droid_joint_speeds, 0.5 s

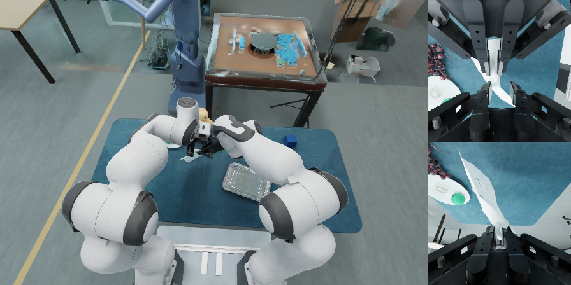R joints 27 -1 -4 -135 70 136 16, 468 70 258, 6 74 -67, -100 3 -6, 11. L joints -7 -9 -10 -133 -2 123 31, 458 110 265, -2 0 -100, -100 2 2, 30. Camera -128 0 1212, 56 0 -83, 3 -100 2

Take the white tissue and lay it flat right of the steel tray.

[-0.09, 0.03, -0.10, 0.05, -0.13, -0.15, -0.04, 1.00, 0.08, -0.15, 0.10, 0.02, 0.01, -0.17, 0.18, 0.65]
